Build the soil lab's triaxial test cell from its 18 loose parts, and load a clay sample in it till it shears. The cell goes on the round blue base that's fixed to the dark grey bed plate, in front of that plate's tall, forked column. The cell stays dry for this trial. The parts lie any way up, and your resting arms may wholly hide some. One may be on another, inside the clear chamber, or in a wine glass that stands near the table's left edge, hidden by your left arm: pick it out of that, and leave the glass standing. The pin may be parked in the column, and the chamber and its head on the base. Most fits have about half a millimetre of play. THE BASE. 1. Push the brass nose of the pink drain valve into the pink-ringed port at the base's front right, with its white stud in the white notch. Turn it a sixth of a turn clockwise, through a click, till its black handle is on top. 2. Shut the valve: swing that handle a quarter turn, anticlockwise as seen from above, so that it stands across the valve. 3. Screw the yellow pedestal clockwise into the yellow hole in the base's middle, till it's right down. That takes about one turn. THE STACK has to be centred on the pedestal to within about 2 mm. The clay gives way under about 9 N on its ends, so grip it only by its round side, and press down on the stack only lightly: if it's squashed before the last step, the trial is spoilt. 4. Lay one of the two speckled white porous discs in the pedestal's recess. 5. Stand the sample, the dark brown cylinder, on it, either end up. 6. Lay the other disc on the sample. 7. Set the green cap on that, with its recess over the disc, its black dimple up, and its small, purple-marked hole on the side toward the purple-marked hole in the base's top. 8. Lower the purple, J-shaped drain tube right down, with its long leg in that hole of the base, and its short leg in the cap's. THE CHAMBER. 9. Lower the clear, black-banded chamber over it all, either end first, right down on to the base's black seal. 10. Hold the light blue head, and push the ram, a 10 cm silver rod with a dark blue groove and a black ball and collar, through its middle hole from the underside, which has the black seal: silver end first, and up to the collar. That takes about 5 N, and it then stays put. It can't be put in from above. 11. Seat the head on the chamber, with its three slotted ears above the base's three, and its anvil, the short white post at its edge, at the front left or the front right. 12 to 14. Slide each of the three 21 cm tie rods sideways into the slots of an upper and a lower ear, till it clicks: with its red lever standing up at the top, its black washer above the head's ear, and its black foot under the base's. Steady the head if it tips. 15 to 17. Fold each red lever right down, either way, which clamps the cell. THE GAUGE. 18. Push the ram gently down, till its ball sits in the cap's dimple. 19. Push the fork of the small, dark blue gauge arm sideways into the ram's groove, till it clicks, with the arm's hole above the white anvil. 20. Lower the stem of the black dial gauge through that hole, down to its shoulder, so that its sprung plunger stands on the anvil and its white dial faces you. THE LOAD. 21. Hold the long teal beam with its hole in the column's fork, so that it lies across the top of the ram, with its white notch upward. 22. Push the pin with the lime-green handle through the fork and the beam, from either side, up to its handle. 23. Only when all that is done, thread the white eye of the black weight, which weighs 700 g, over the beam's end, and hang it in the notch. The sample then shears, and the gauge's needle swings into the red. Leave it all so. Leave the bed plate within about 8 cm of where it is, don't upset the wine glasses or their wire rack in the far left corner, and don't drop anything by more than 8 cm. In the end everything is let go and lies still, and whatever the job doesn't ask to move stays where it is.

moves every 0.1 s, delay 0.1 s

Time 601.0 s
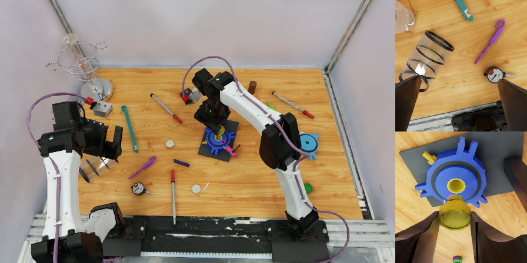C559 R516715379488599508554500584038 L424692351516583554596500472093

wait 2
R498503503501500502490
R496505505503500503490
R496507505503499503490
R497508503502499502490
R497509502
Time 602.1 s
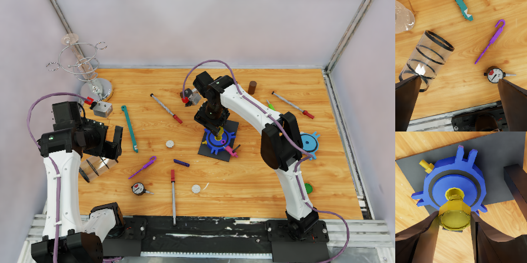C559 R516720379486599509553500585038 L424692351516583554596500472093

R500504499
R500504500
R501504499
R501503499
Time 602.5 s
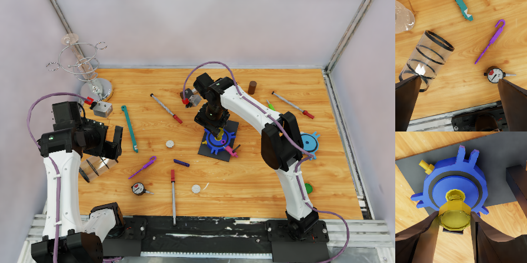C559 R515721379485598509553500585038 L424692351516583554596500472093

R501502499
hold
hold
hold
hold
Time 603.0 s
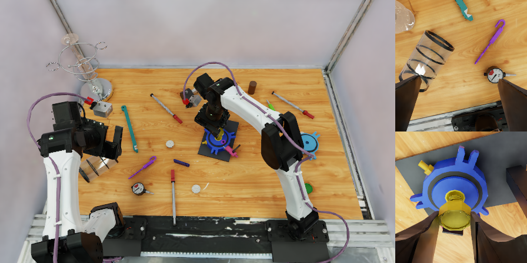C559 R516722379485599509554500584038 L424692351516583554596500472093

hold
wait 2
R499500498
R498500497
R498500497
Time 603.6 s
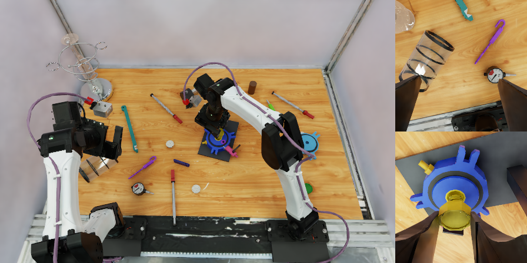C559 R516722379485599509553500584038 L424692351516583554596500472093

R498500498
R497500498
R497500498
R498500498
R498500499
hold
R499503500
R500505500
R499508500498500499490
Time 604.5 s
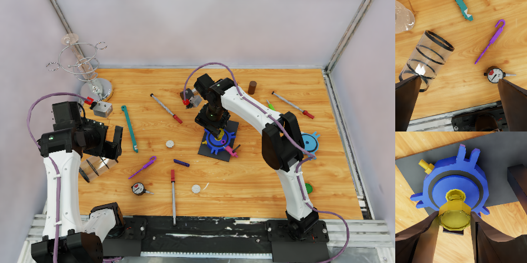C559 R516722379485598509553500584038 L424692351516583554596500472093

R500510500
R499511501
R499514501497500498490
R498516500497500498490
R498519500496500498490
R498519500496500498490
R499519501496500498490
R499518501496500498490
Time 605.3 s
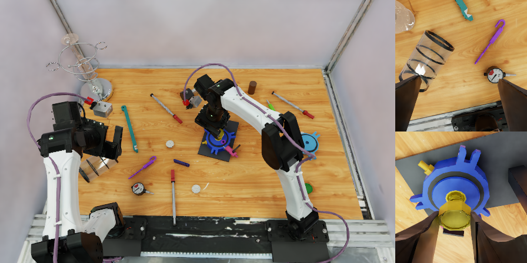C559 R516723379485599509553501585038 L424692351516583554596500472093

R499516501497500498490
R498515501497500498490
R498515501497500498490
R499514501497500498490
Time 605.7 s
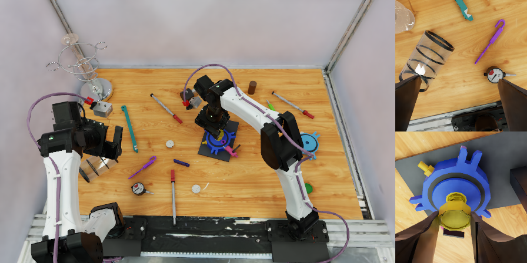C559 R516725379486599507553501585038 L424692351516583554596500472093

R499509500
hold
hold
hold
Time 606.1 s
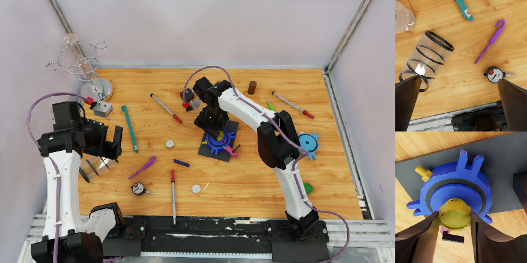C559 R516726379487599506553502584038 L424692351516583554596500472093

R499501500500500500518
R499501500500500500518
R500501501500500500517
hold
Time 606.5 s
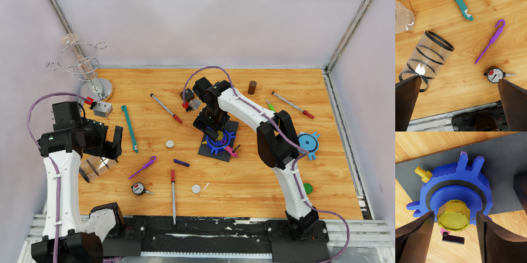C559 R515728379488599505553503584054 L424692351516583554596500472093

R500496501
R500495501
R500495501
R500495501
R500496501
R500496501
R500496500
R500496500
R500496500
R500496500
R500497500
R500497500
R500497500
R500497500
R500497500
R500497500
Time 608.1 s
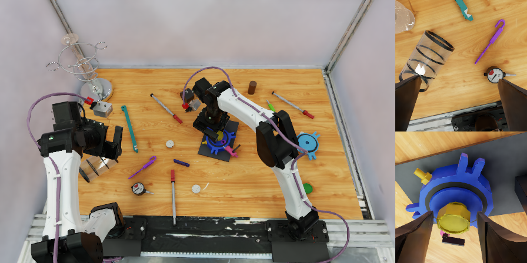C559 R515728379488599505553503584054 L424692351516583554596500472093

hold
hold
hold
hold
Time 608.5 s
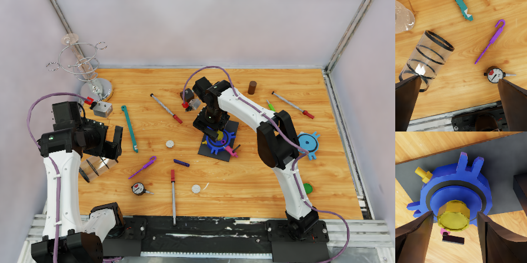C559 R515727379487599505554502584054 L424692351516583554596500472093

hold
R501501500501487500500
R501500499502475500500
R500499499503463500500
R500500497503456500500
R500502494502445500500
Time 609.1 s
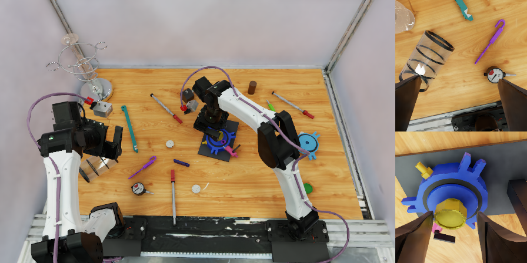C559 R515725380486599506533499595054 L424692351516583554596500472093

R500505491500437499500
R500506490499430499500
R501507490498426498500
R504508489498425498500
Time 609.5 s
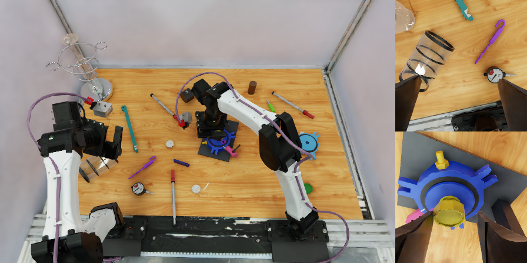C559 R515725379485599500476496597054 L424692351516583554596500472093

R505507488497426497500
R506507489497439498500
R507506491497452499500
R507507491496469499500
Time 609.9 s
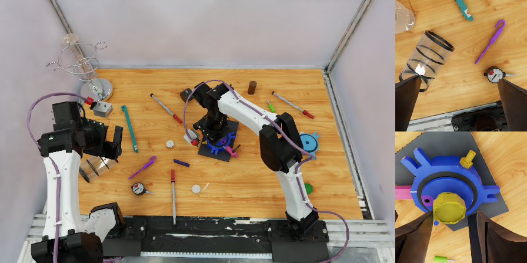C559 R515725379489599493426496567054 L424692351516583554596500472093

R506507491496481499500
R505507491495489499500
R505508491495494498500
R505507491495496498500
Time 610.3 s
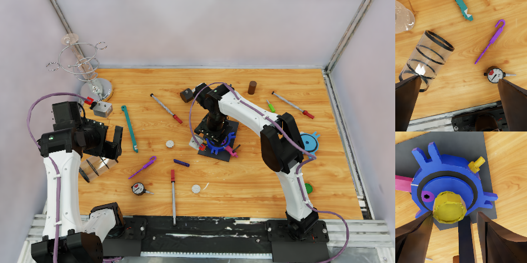C559 R515725379490599492417496556054 L424692351516583554596500472093

R505507492495497499500
R505507492495498499500
R505507492496499499500
R504506494496500499500
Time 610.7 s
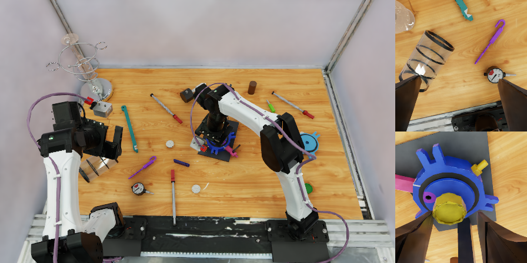C559 R515726377491599490416498554054 L424692351516583554596500472093

R503503497
hold
hold
R500500502
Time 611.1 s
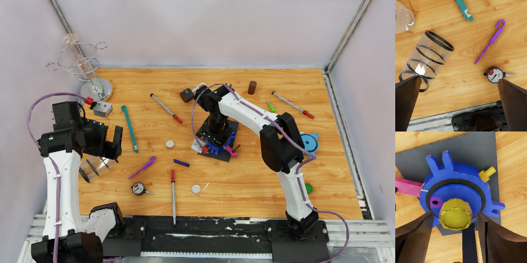C559 R516726376491599487416500554054 L424692351516583554596500472093

R499500502
R499500502
R499500502
R499500502
R499500502
R499500502
R499500502
hold
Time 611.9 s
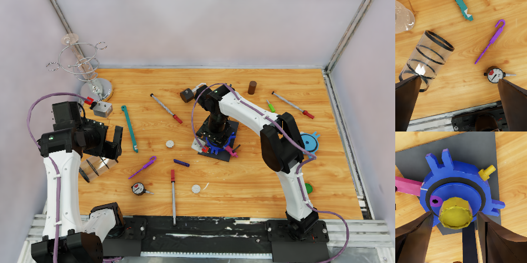C559 R516726377491599487416499554054 L424692351516583554596500472093

hold
R500502500
R500502500
R500502500
R500502500500500500460
R500502500500500499460
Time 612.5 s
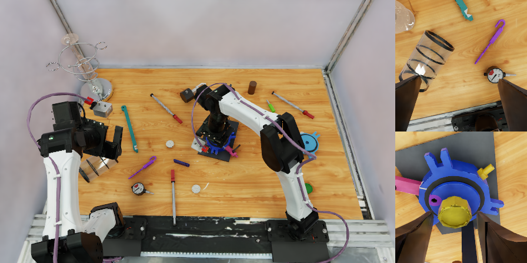C559 R516726377491599488416499554044 L424692351516583554596500472093

R500502500500500500460
R500502500500500499460
R500502500500500499460
R500502500500500500460
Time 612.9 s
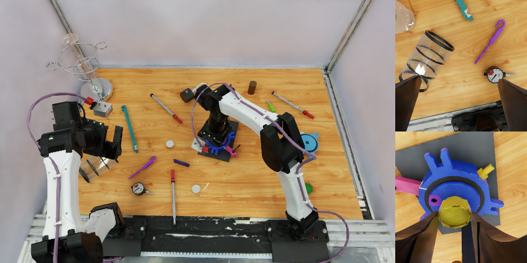C559 R516726377491599487416499554041 L424692351516583554596500472093

R500502500
hold
R499501500500520500490
R498501501500541501490
R497501502499554501490
R497501502499559501490
R498501503499561501490
